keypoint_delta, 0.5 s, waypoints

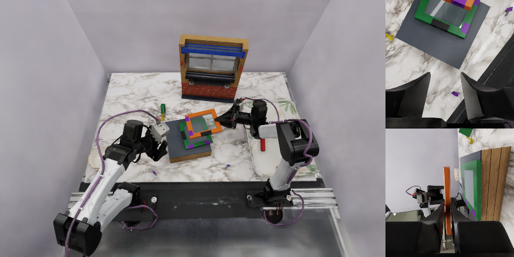R 120 802 505, -95 12 28, 10 99 -8, 10. L -134 805 366, 61 64 47, 63 -3 -78, 60. Camera 949, 0 87 50, 100 0 0

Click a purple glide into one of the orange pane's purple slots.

R512444504499497493495477497 L491510449458547492427550474
